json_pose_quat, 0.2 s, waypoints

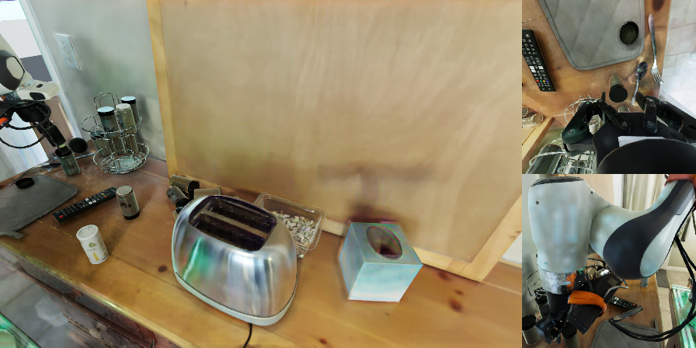R 444 337 99, 17 -3 -98, 16 99 0, 69. Camera 81 -555 536, 74 34 -57, 45 -89 5
{"arm": {"position": [0.444, 0.337, 0.099], "rotation": [0.088, 0.080, 0.993, -0.008], "gripper": 0.069}}

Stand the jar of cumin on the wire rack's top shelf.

{"arm": {"position": [0.446, 0.333, 0.080], "rotation": [0.087, 0.082, 0.993, -0.007], "gripper": 0.070}}
